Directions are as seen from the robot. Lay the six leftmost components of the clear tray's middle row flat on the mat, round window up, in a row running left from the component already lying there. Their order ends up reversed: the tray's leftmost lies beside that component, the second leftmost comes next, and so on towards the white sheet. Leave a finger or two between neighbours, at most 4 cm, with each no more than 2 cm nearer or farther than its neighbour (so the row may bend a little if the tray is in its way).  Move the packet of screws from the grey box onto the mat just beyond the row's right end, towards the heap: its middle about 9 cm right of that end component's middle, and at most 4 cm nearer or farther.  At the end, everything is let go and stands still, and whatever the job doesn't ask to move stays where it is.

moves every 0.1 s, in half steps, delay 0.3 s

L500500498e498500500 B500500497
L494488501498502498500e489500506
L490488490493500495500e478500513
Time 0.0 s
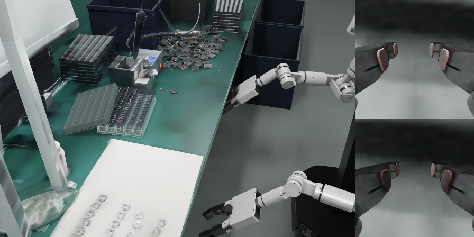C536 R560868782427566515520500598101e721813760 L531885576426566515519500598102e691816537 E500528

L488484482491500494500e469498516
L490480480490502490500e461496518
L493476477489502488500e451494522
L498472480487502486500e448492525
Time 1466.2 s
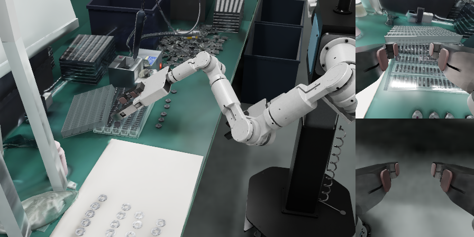C536 R577900771427567515520499598101e710772723 L438773641421560514514496599101e561742561 E500528

hold
hold
L498502502
L499504504
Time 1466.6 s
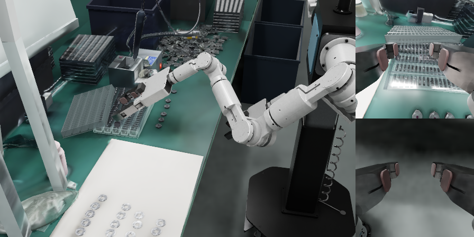C536 R577900771427567515520499598101e710772723 L438773641421559514514495599101e561743561 E500528

L501504504
L501504504
L500504502
L500504500
L500506500
L500504500e509510504
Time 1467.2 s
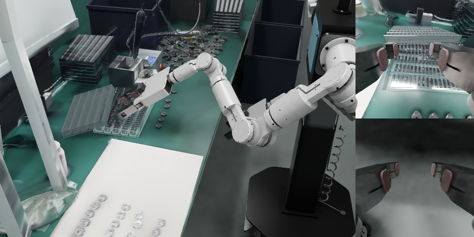C536 R577900771427567515520499598101e710772723 L438773642421559514514495599101e562743561 E500528

L500504498e509510504
L502506500
L502506500
hold
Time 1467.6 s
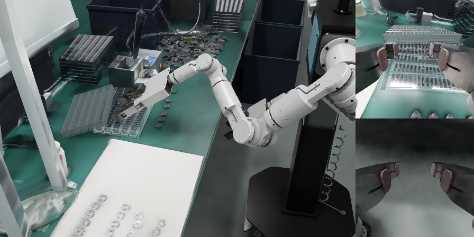C536 R576900771427567515520499598101e710772723 L439774642421559514514495599101e563744561 E500528

L500504500
L500504500
hold
hold
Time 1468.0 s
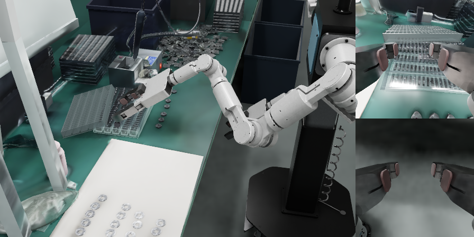C536 R576900771427567515520499598101e710772723 L438775642420559514514495599101e563745561 E500528

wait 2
L498504498
L498506498500500498500
L498502498
L496500503499500496500
L496502501
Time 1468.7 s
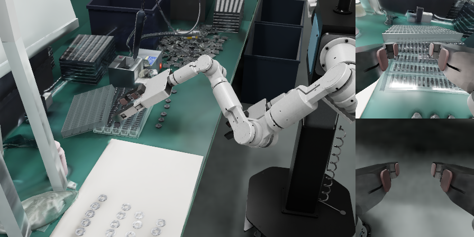C536 R576900771427567515520499598101e710772723 L438775642421559515515496599102e563745562 E500528

L496498501499500496500
L498500500
L496498501500498498500
L496502501
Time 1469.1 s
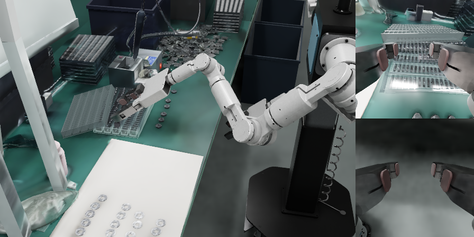C536 R576900771427567515520499598101e710772723 L437776642422561514515497599101e562743563 E500528

Le493492493
L498502500e492492491
L496500499
hold
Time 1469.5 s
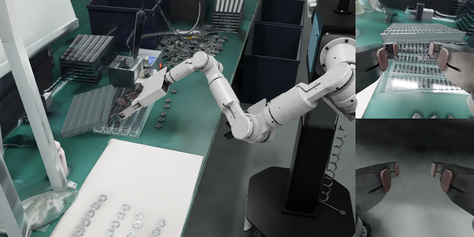C536 R576900771427567515520499598101e710772723 L437776643423562513514496599102e561741564 E500528

hold
L502500500
L504498499
hold
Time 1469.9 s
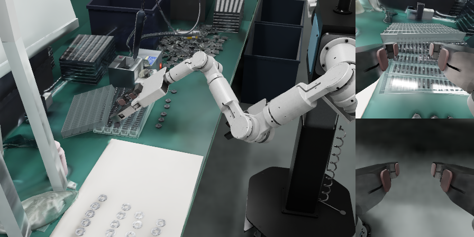C536 R576900771427567515520499598101e710772723 L436776643423562513514496599101e560740563 E500528

hold
L498502500
L496502501
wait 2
L502498500
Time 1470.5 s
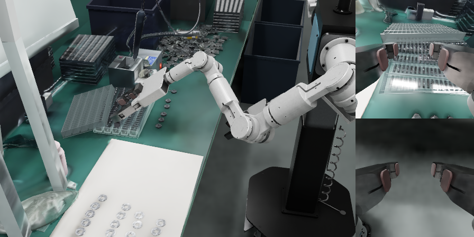C536 R576900771427567515520499598101e710772723 L436776643423562513514496599101e560740563 E500528

L504498499
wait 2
L500502498
L498502498
hold
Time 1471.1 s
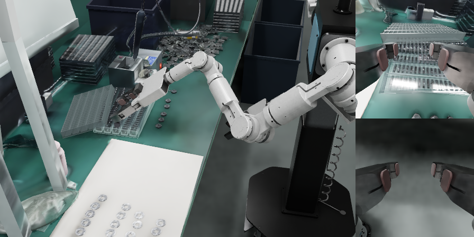C536 R576900771427567515520499598101e710772723 L436776643423562513514496599101e560740563 E500528

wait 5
L502498500
L504498501
L498494502
L494490501
L492488500
L492486502
L494486501
L494484501
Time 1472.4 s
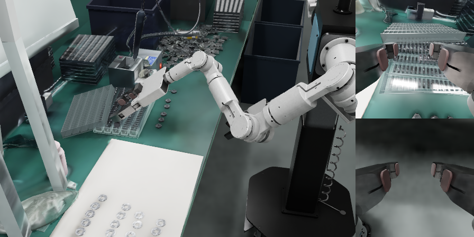C536 R576900771427567515520499598101e710772723 L436775642423563513514496599101e560739563 E500528

L500488500
L504494499
L506496499500502502500
L506496499
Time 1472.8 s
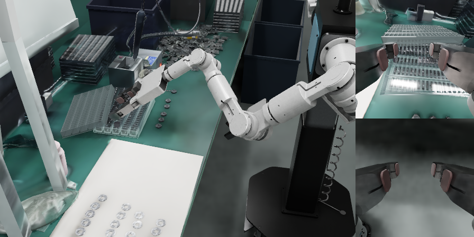C536 R576900771427567515520499598101e710772723 L435773642423563513513496599101e559738564 E500528

L504498499
L504498499500500502500
L506498499
L506500499
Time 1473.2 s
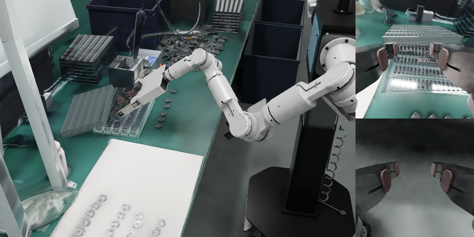C536 R576900771427567515520499598101e710772723 L436773642423563514514495599101e559739563 E500528

L504498499501500504500
L504500499
L506504499
L506500499500500502500
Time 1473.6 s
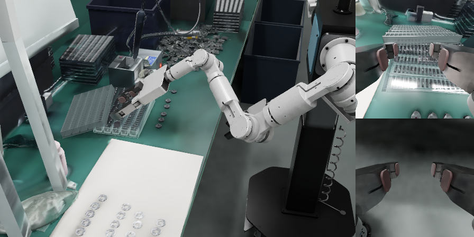C536 R576900771427567515520499598101e710772723 L437772642422561514514496599101e560740562 E500528

L506500499499500504500
hold
hold
hold
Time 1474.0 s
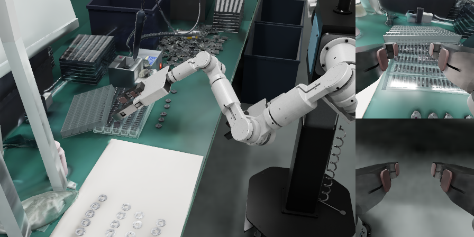C536 R576900771427567515520499598101e710772723 L438773642421559514514496599101e561742561 E500528

hold
L500500498
L499504496
L499506496
hold
L500502500
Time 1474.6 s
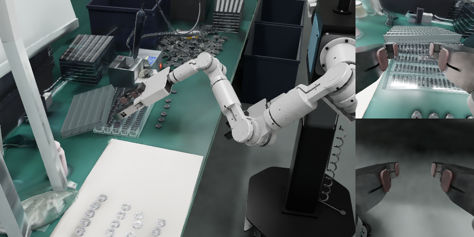C536 R576900771427567515520499598101e710772723 L438774641421559513514496599101e561743561 E500528

L500504500
L500506500
Le509510506
L500504500e509510506
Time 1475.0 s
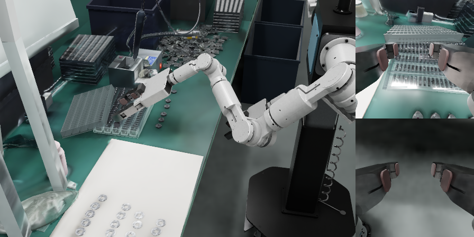C536 R576900771427567515520499598101e710772723 L438774641421559513514496599101e562743561 E500528

L502506502
L500506500
hold
L500504500
